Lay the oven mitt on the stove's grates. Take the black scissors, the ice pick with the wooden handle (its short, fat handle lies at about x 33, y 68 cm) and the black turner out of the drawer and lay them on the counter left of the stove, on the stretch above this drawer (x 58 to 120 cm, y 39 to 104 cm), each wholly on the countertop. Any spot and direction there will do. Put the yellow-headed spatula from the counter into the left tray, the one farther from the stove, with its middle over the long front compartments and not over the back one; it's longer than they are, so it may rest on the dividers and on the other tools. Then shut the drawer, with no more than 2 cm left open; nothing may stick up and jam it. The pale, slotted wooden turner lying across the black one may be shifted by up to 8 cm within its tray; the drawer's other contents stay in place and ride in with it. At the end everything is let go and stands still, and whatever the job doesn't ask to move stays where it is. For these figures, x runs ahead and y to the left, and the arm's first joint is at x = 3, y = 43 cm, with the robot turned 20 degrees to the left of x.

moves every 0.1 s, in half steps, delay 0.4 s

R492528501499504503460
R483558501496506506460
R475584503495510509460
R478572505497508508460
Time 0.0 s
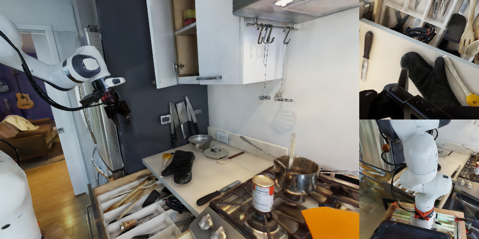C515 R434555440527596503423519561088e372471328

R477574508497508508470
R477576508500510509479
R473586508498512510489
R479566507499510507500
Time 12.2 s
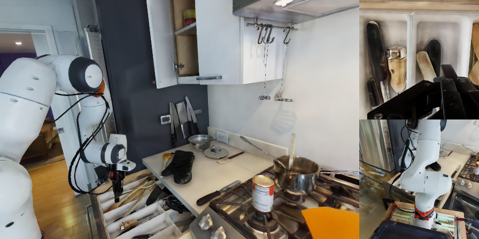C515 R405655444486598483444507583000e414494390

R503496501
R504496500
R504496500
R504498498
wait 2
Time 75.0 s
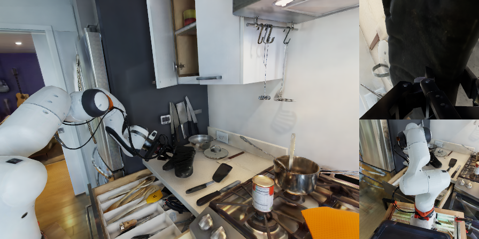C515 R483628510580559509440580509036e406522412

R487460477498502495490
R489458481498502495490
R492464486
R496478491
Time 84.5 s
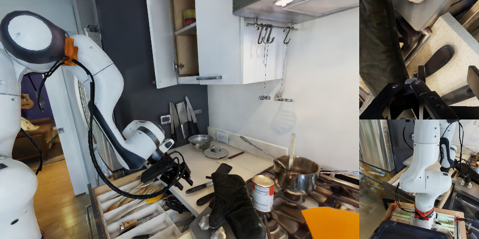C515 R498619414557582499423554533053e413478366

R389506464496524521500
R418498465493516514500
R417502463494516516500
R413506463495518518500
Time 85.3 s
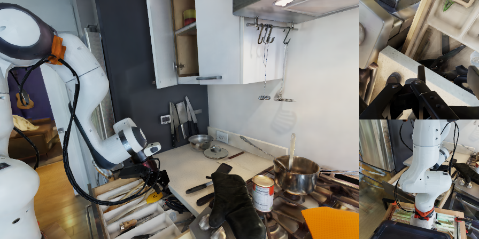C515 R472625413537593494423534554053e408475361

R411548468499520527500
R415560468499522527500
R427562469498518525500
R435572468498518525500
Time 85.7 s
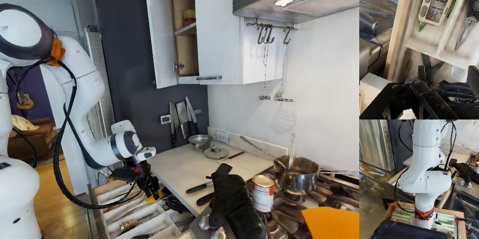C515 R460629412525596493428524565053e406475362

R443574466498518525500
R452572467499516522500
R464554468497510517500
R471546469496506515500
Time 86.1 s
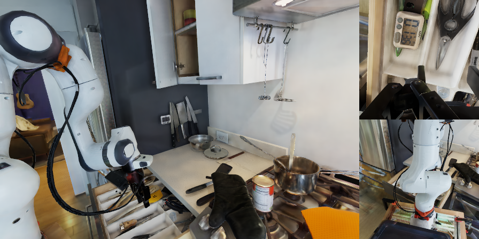C515 R449637412512599494434513574053e408477366

R474538472495504513500
R477534478495504513500
R479532479496504511500
R482528480496502511500
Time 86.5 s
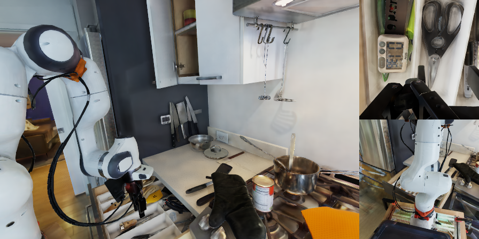C515 R444647411503600496441505580053e413481373

R482524480495500509500
R482522480493500510500
R484520479493500510500
R482520480493500510500
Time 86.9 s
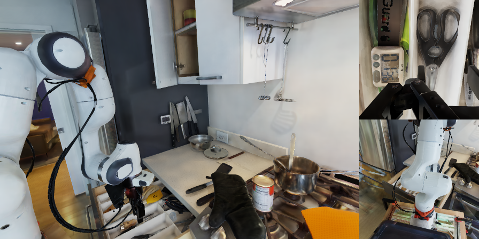C515 R442652410498600498444501583053e418485375

R486516478494498507500
R486510478494496507500
R488504479494496505500
R488500479494496505500
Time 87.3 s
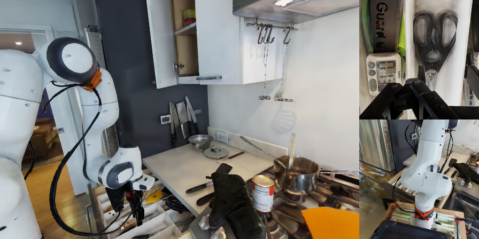C515 R441655410495600498447499585053e422487376

R488500479493496503500
R488500479493494503500
R488498479493494503500
R489498481493496503500
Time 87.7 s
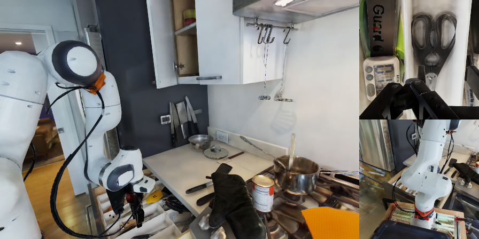C515 R440657410494600499448497585053e424488377

R491496484495498502500
R493494490
R496494495
R499492498
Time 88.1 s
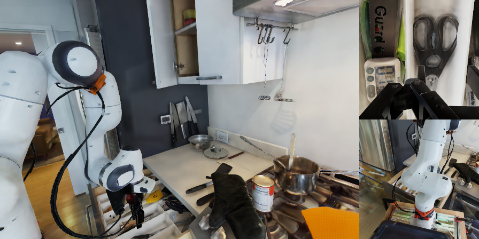C515 R440657409492600498446498584053e425489377

R502492499
R504492498
R504494498
R503496497
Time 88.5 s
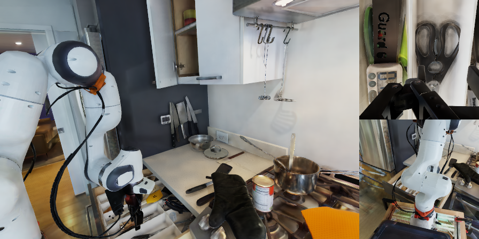C515 R439657408491600496446499584053e424489377

hold
hold
hold
hold
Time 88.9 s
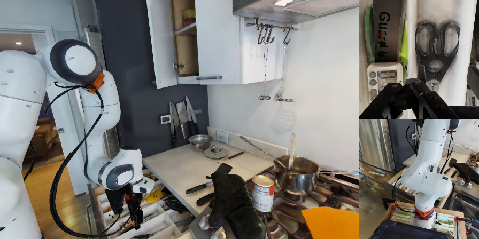C515 R439656407492600496446499584053e424488376

hold
R494532501500500500483
R488560499502502499483
R486572498502502499487
R485592500
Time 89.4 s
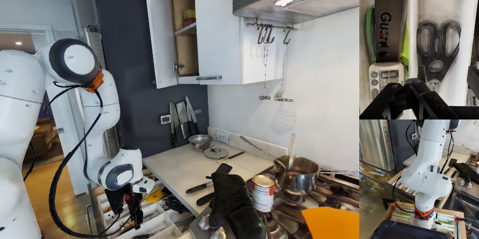C515 R439656407492600496446499584053e423488376

R486598502
R491596509503504497500
R497582512503504497500
R499574513503504497500
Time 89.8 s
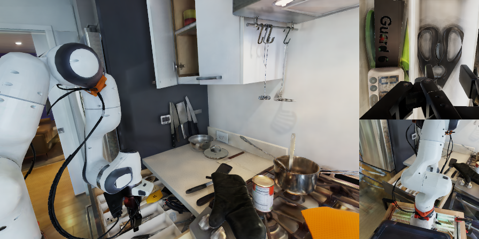C515 R437660406492600495445500584036e425491380

R502564514504504498500
R504556514504504498500
R503548512504506498500
R503544512504504498500
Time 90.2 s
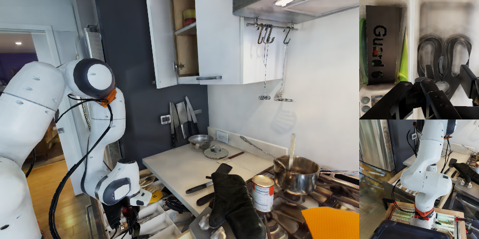C515 R435670404492600495445500583036e428499387

R502542510504504498500
R502542510504504498500
R502542510504504498500
R500542511
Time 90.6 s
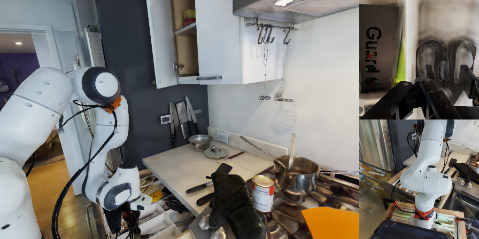C515 R435675405493600495445500584036e430505391

R500536511
R500530511
R502526510
R502522510
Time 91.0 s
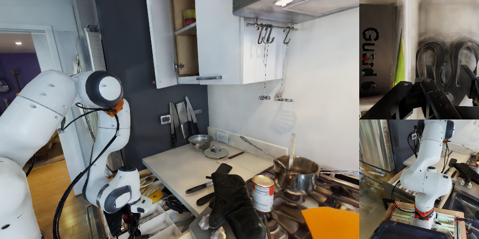C515 R435678404493600495445500584036e431507392

R501520508
R500514504
R499508503
hold
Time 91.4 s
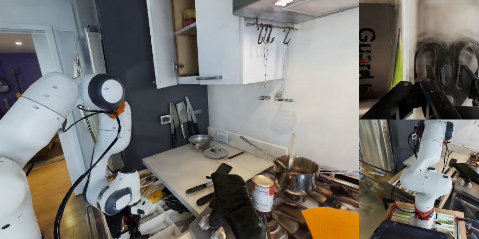C515 R435680405493600496446500584036e432510393

hold
hold
hold
hold
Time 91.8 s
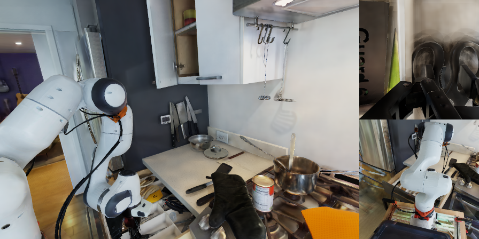C515 R435682406493600497447499585036e432512395

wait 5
R500496500500500500465
R500496500500500500465
R500498500500500500469
R497498499500500500471
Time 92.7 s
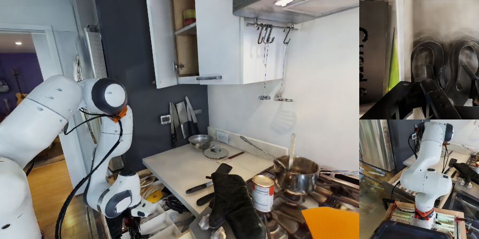C515 R435682406493600497447499585036e432512395

R497498499500500500471
R497498499500500500471
hold
hold
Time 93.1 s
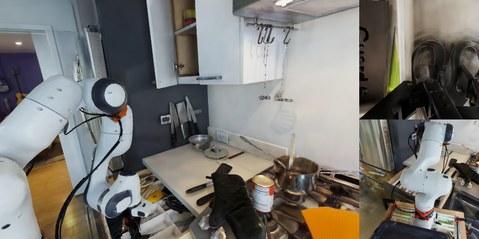C515 R435682406493600497447499585030e432512395

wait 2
R499484498
R500470500
R500424500
R500382500
R500344500
R503320501
R499356498
R500402491
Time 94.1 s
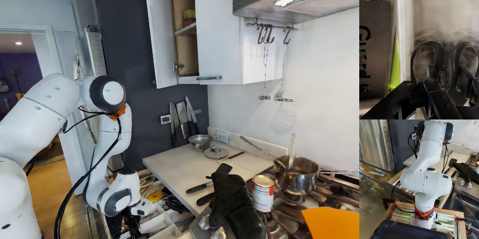C515 R435679406494600497447499585030e431508393

R500448485
R496480486
R498494490
R500498496
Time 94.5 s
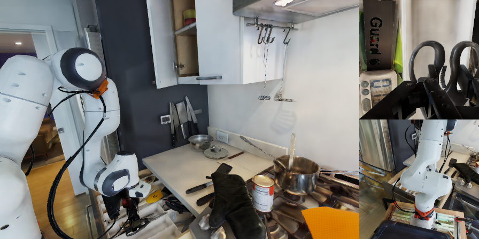C515 R436659408494600497446499584030e423491382

R504496500
R505496502
R503496503
R504496505
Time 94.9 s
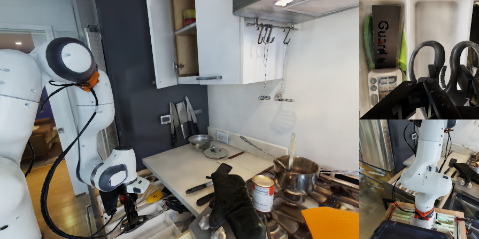C515 R435655406494600497447499585030e420486377

R502498505
R502500504
hold
hold
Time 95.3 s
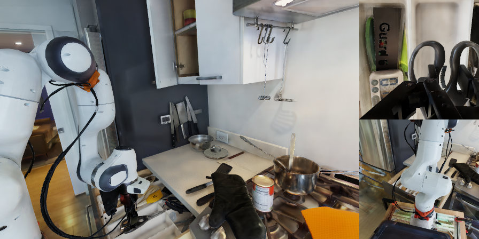C515 R435655406493600497448499585030e421486376

hold
R504456505501498497490
R508412507504498494490
R520376524507498490490
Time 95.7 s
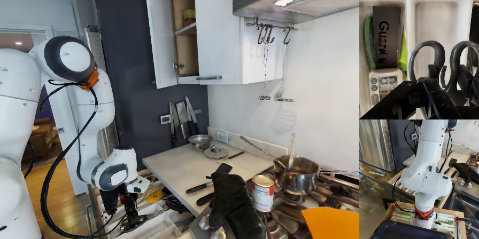C515 R435655406493600497447499585030e420485375

R533354533509498487490
R543382542506500489490
R548418548506500493490
R550454557
R555484569
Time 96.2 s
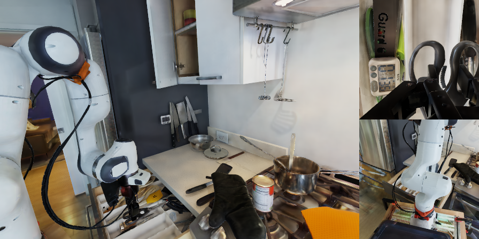C515 R438646410495600498446499584030e415481370

R560500578
R562512584
R545520565
R548526566
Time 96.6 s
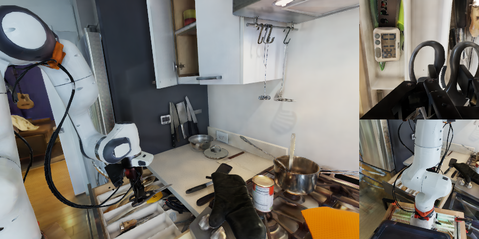C515 R445631417501600501445500584030e406474361

R552526566
R562524575
R550524561
R554524566
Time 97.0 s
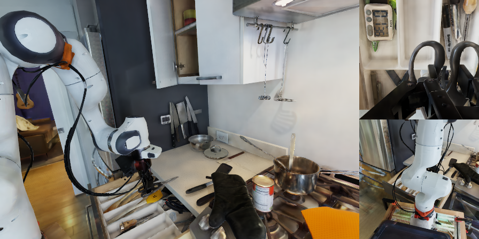C515 R453629427501600501446499584030e410476363

R554526570498500501490
R562526579
R547526564
R548528568
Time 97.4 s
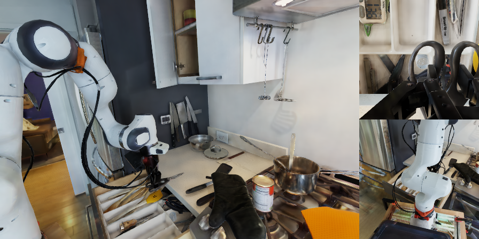C515 R460629435500600502446499584030e415480368

R548530573
R557528582
R544528568
R546534573500500500490
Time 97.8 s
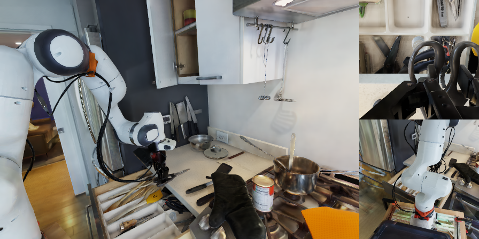C515 R468629444500600501446499584030e419483372

R548538577
R550540581
R540540570
R533552559
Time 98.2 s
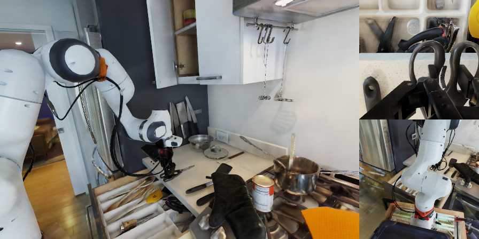C515 R476628452500600502446499584030e424488376

R525562550
R520566544
R512558536
R508556532
